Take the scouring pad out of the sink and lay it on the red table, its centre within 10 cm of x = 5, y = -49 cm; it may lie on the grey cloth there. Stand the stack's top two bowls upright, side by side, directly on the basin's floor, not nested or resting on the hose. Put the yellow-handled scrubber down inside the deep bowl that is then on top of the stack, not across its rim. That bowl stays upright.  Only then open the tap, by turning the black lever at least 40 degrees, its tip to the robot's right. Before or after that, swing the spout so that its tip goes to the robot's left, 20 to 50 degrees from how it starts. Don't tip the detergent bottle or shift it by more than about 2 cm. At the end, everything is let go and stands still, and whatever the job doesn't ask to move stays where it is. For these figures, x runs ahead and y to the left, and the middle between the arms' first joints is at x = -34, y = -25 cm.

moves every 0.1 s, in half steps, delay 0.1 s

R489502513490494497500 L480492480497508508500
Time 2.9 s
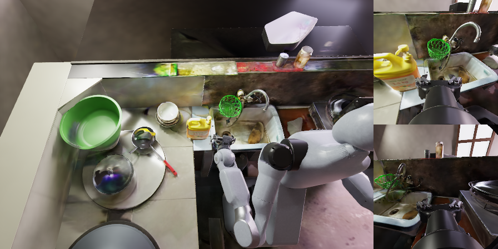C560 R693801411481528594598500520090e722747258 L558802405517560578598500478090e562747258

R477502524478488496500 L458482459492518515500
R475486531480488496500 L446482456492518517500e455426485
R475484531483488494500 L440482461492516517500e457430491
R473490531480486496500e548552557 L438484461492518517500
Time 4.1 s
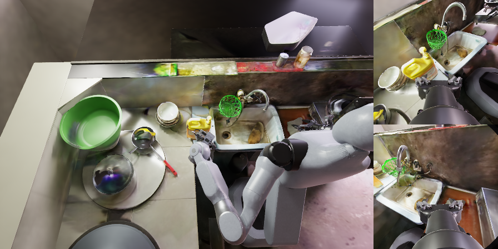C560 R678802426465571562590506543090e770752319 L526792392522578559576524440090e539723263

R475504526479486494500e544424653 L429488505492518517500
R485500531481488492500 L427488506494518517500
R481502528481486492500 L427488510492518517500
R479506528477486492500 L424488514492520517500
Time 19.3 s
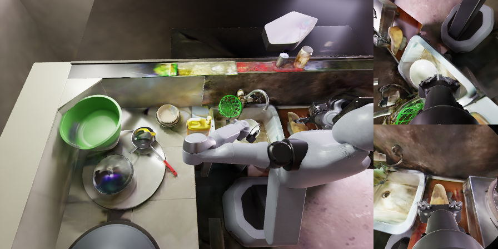C560 R694818438489586549598500521089e778723360 L593819407529591529432540438005e504708339

R484464484502486500500 L528530523493506505497
R482464482502486500500 L524534523495504506497
R475460471500480500500 L531548525491502507497
R473450469502478502500 L541556532489506509497
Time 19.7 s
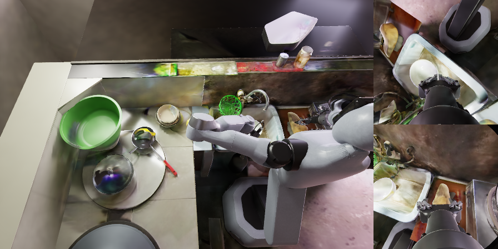C560 R690810431482587546594501535089e780719355 L601827412525595521428532438005e511707366

R482466482502486502500 L524538525495504506497
R482466482502486500500 L522538524493504507497
R477458473500480500500 L530550523489504509497
R471450467502476500500 L541556534489506509497
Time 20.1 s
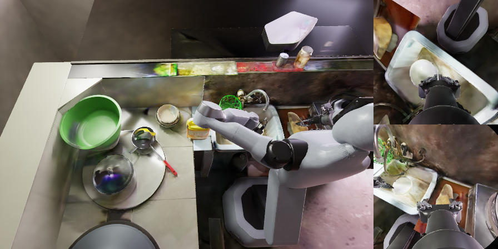C560 R686803426476587543589502546089e781716351 L607836418520597514425525439005e521709383

R482464482502486500500 L522538522493502507497e552508560
R490484495 L526538517e549510549
R498494502 L535546516
R498496502 L537548514
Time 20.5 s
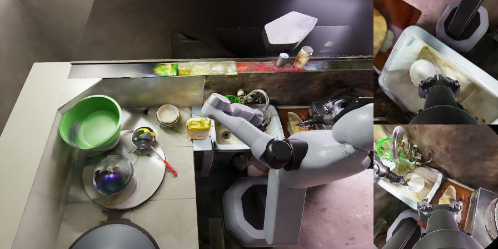C560 R684799423473587542586501552089e781715348 L613843422518598511423521439005e531712394

R498496502 L529542509
R498496502 L523536508e541510532
R498496502 L520532502e539502530
Re500488502 L510526503
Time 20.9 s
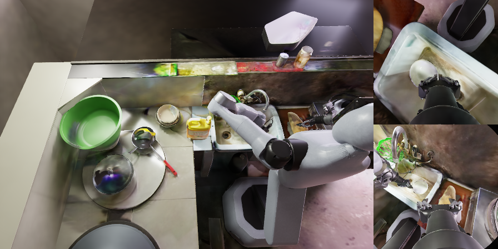C560 R684799423473587542586501551089e781714349 L620851423518598511423521439005e539717401

Re500486504 L504518502
L500518496
L500518498e521494514
L498518498e524490517
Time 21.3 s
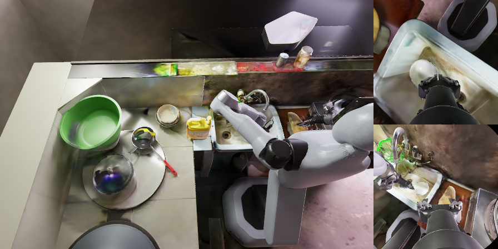C560 R684798424473587542586501552089e781713349 L621854423518598511424521439005e543718403

L496516500
L494516499
L498516498
L498514498e519494512
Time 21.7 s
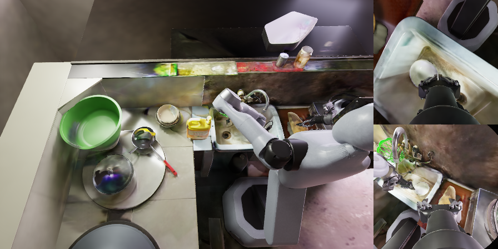C560 R684798424473587542586501552089e781713349 L620856424517598511423521439005e546717405

L498508498500502500525e517490512
L496504500500502502525
L494504499500500502520
L494506495498500502506
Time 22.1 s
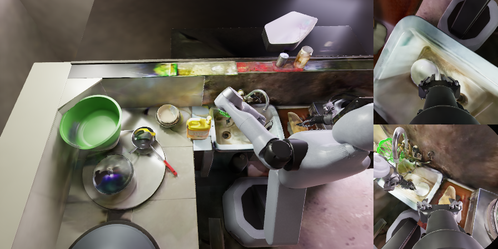C560 R684798424473587542586501552089e781713349 L621857424518598512423521440027e547716407

L494504495
L494504495
L498502496
hold
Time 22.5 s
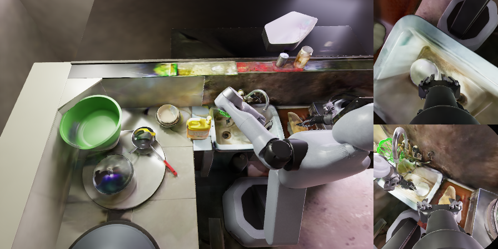C560 R684798424473587542586501552089e781713349 L621857424517598511423520439028e547715406

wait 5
L492472495
L485442492
L459422486501500494500
L438420475501500490500
L419426467499498490500
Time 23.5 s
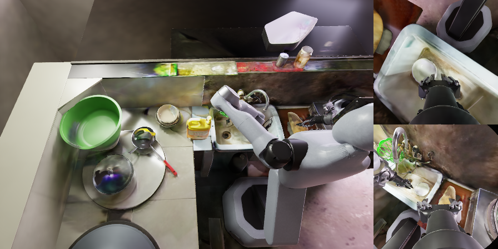C560 R684798424473587542586501552089e781713349 L612845420520597510424522439028e537706398

L421426464497498490500
L427442468499498492500
L437456471501496494500
L443462472501496494500
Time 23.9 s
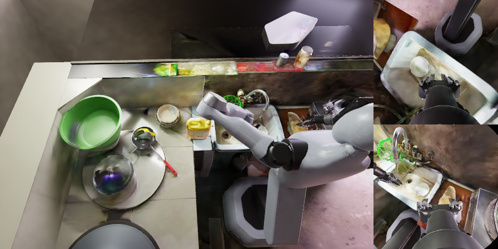C560 R684798424473587542586501552089e781713349 L598833414525596509426526438028e521697381

L464474482
L462476482502492500500
L452472475504488502500
L443470470504484502500
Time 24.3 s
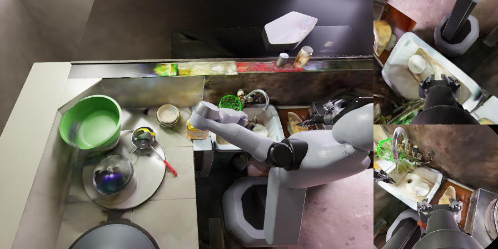C560 R684798424473587542586501552089e781713349 L588828409525596512429526434028e512696364

L466478480504490500500
L466478480504492498500
L452476475504490500500
L445474470504484500500
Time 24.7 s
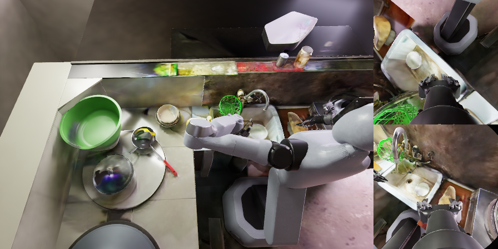C560 R684798424473587542586501552089e781713349 L577824403522596515434526430028e506705340

L471480485504490498500
L475476491508488497500
L451472485508488503500
L443472472506482501500
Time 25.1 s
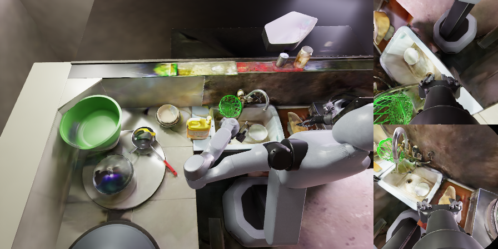C560 R684798424473587542586501552089e781713349 L569820398520596519439527425028e508725310

L459478486504490500500
L457480485504490502500
L444478480506488503500
L434476475506484503500
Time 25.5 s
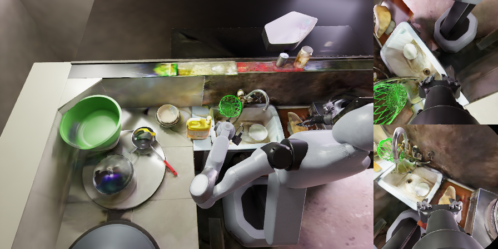C560 R684798424473587542586501552089e781713349 L560816394518596523445529422028e516732293

L453482485504490502500
L455482489504490502500
L441478488504488502500
L427476484504484504500
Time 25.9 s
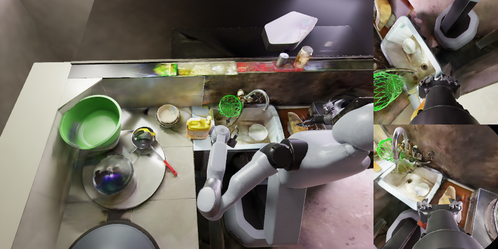C560 R684798424473587542586501552089e781713349 L549812390515595526451530418028e523733282

L449482491504490502500
L450484495502492502500
L438480495502492502500
L422478496504490502500
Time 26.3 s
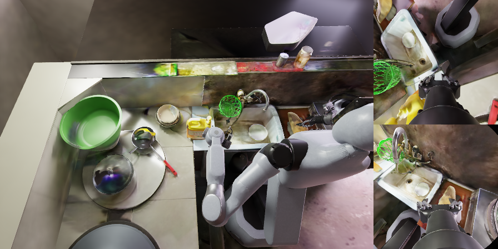C560 R684798424473587542586501552089e781713349 L538809388512595528455530416028e526732277

L446484496502492500500
L445486502502492500500e494476497
L435482505502492502500e490472501
L421478506502490502500
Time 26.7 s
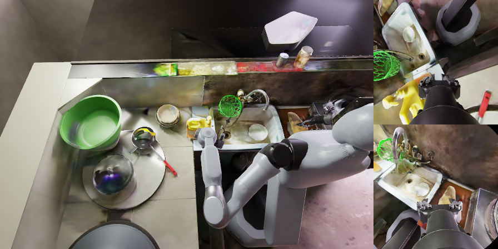C560 R684798424473587542586501552089e781713349 L527806388510595530460531414028e527730275

L449484505502494502500
L447486504502492502500
L437484507502492502500
L421480510504490502500e485476510
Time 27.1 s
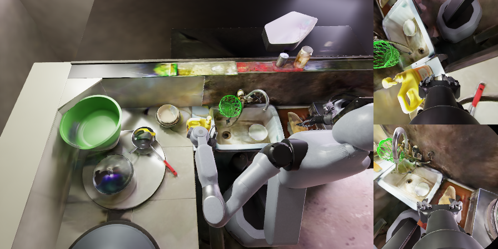C560 R684798424473587542586501552089e781713349 L516803389508595531464531412028e525728276

L447484508504494502500e487474507
L449486511502494502500
L440484520502492500500
L425482526502490500500
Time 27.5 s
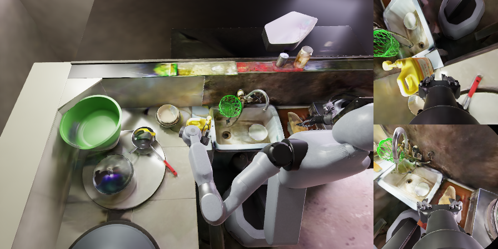C560 R684798424473587542586501552089e781713349 L505800391506594533468533411028e523725279

L448488517502492502500
L451488523502492502500
L444488534500490500500e472478537
L433486543500486500500e464474551
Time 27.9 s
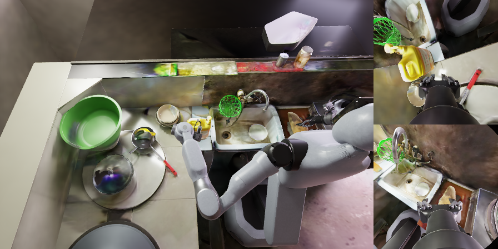C560 R684798424473587542586501552089e781713349 L494798396504594533473533409028e519723284

L453490525500490502500
L459492530498492502500
L453494545498490500500
L446492557498486500500
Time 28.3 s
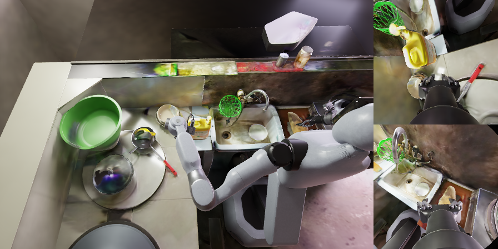C560 R684798424473587542586501552089e781713349 L485796404501595532479531407028e513720293

L462496532498490500500
L466496537498492500500
L459498548496488500500
L456496558496488502500
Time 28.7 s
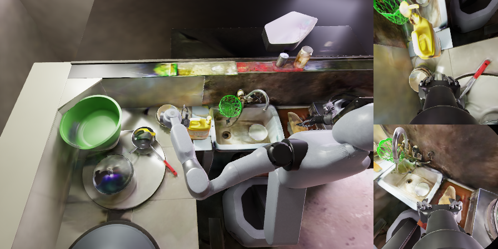C560 R684798424473587542586501552089e781713349 L477795413499595530486530405028e509717304

L466498537498492502500
L471500529498492500505
L475500530500492500505
L477496532500494500500
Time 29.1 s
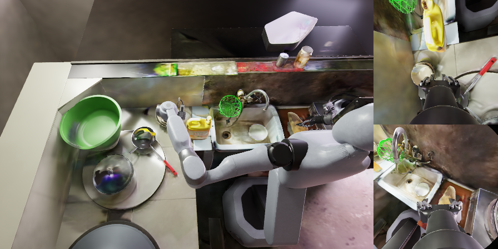C560 R684798424473587542586501552089e781713349 L471795420497596528491528404031e506715314

L479498524
L482498520500496500500
L486500515
L489500513500496500500
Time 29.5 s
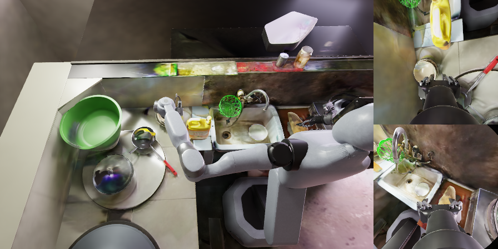C560 R684798424473587542586501552089e781713349 L469795424497596528493528404032e505713319

L491500511
L491498511
L491500509500498500500
L491500511
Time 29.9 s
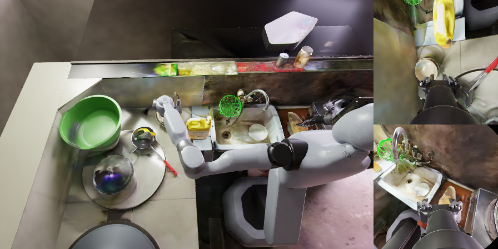C560 R684798424473587542586501552089e781713349 L467795426496596527495527404032e504712322

L495500508
L498500504
hold
hold
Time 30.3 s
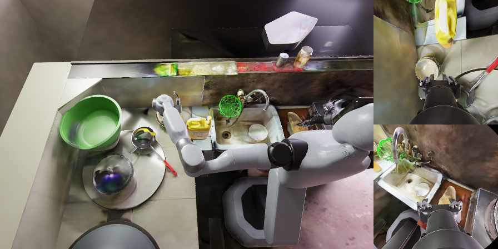C560 R684798424473587542586501552089e781713349 L466795427496596527495527404032e504711324

L497528510
L496556518
L495564512
L493556507
L495546508
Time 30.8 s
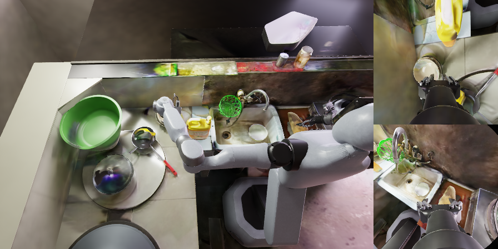C560 R684798424473587542586501552089e781713349 L466805431496596528495528404032e504710329

L495542508
L496524504500498500468
L496510500500498500468
L498500500500498500478
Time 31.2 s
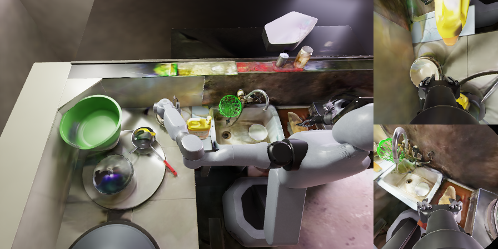C560 R684798424473587542586501552089e781713349 L465811432496596528496527404004e504709332

hold
hold
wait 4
L500482500
L500464500
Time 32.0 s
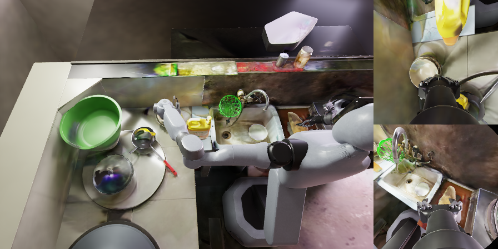C560 R684798424473587542586501552089e781713349 L465810431496596526496526404003e504709332

L500448504
L501442506
L505432507
L508424505
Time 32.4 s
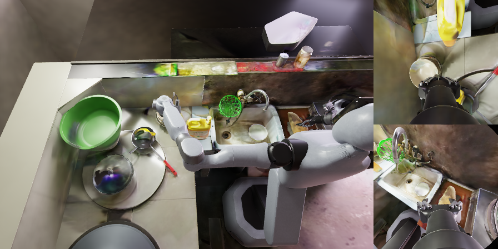C560 R684798424473587542586501552089e781713349 L465800430496597526497526403003e504710329

L505448507
L503478508
hold
hold
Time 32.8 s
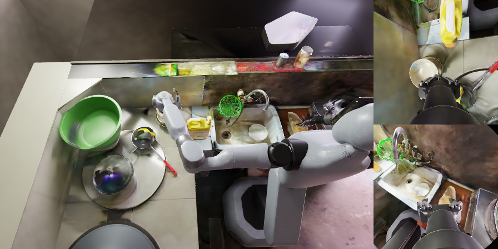C560 R684798424473587542586501552089e781713349 L466793430496596527496527404003e504712324

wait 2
L509496473502498500498
L516496445504496498498
L522496430504494498498
L519496456
L522492460502498498498
